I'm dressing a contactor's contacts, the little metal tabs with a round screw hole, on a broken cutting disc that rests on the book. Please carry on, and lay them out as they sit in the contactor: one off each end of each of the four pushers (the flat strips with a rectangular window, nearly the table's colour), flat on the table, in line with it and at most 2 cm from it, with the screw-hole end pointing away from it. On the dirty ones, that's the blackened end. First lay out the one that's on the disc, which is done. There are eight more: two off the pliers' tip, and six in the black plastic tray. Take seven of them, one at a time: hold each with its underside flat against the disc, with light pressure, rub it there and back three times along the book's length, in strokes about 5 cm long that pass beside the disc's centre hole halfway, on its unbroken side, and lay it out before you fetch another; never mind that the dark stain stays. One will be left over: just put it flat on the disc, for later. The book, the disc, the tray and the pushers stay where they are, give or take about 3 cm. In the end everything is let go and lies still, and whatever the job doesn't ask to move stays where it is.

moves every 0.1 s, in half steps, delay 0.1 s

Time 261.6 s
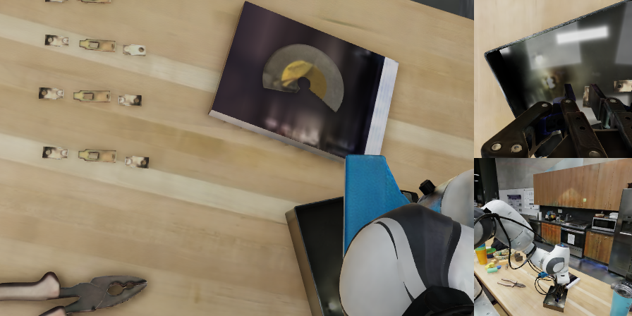C568 R578673271497600494511506599022e551544179

R518492520
R518494517
R516494516
R512494514
R509496512
R502498508
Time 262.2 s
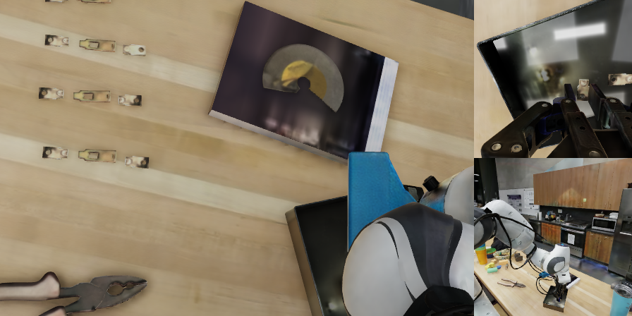C568 R580673273500600495510505599022e552544180

hold
R496500500
R495498497
R496498495
R498498496
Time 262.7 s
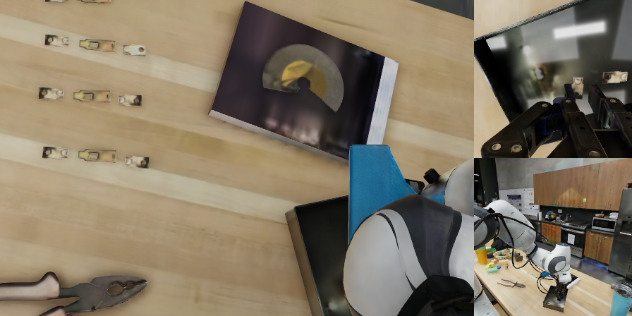C568 R580673274500600495510505599022e552544181

R498498496
R499498495
R498498496
R499496497
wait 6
R499500497
R499508497
R499512497
R499518497
R499522497
R499526497
R499532497
R499534497
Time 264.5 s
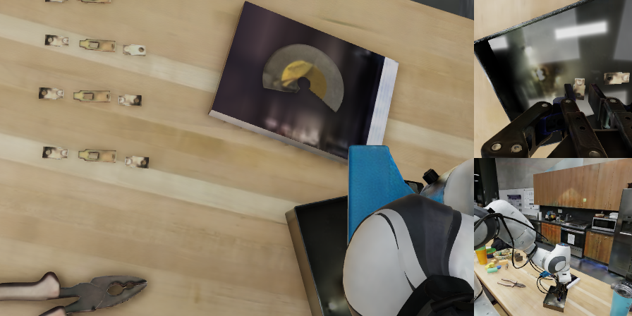C568 R580673274500600494510506599022e552544181

R500538500
R501538503
R501536503
R501536503
R501538503502500501492
R501538503502500501492
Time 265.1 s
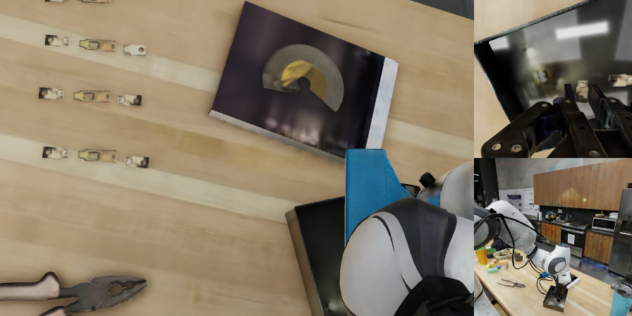C568 R580674273500600494510506599022e552544182

R501540503502500501491
R499540497
R499540497
R500540496
R499540495499500502486
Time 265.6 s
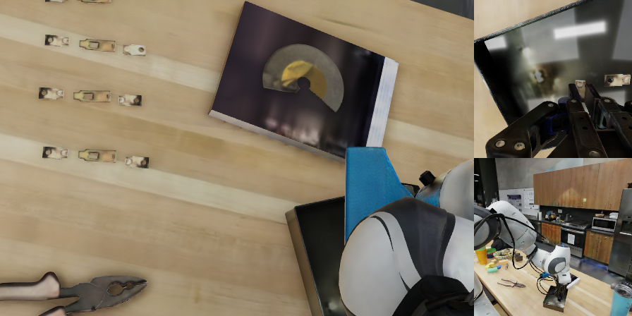C568 R580674274500600495510505599013e552544182

R499540495499500502486
R499540495499500502487
R499540495499500502488
R499540495499500502488
R499540495499500502488
R499540495
R499540495
R499540495
R499540495
R499540495
R499540495
R499540495
R499542495
R500500500500500500490
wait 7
R500480500
R500460500
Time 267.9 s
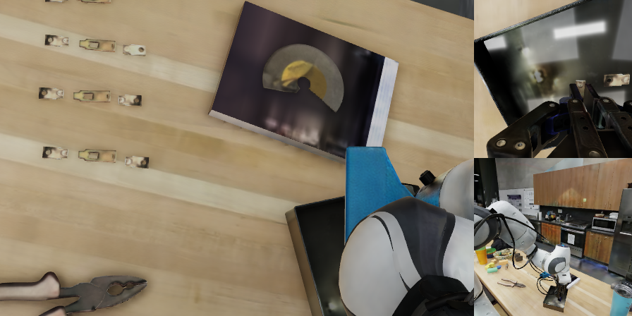C568 R580674274500600495510505599011e552544181

R494424526502504501490
R486396552503508499490
R470412605504512500490
R455442650506514501490
R444482681505516503490
